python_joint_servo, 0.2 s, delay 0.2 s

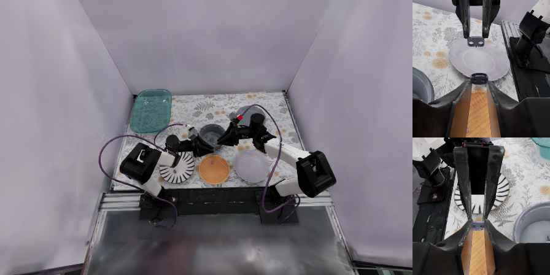R joints 26 79 42 27 -65 5, 233 -17 217, -3 100 -9, 97 1 -25, 15. L joints -27 93 23 80 63 -24, 216 21 163, 1 -100 7, -97 0 26, 20. Camera -179 38 941, 51 1 -86, -2 -100 -2
right.servo_j([0.447, 1.385, 0.733, 0.468, -1.140, 0.090])
right.gripper.move(0.015)
left.servo_j([-0.466, 1.625, 0.407, 1.390, 1.101, -0.414])
left.gripper.move(0.020)

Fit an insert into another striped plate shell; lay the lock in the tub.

right.servo_j([0.462, 1.406, 0.727, 0.519, -1.134, 0.095])
right.gripper.move(0.000)
left.servo_j([-0.481, 1.603, 0.430, 1.393, 1.061, -0.409])
left.gripper.move(0.000)
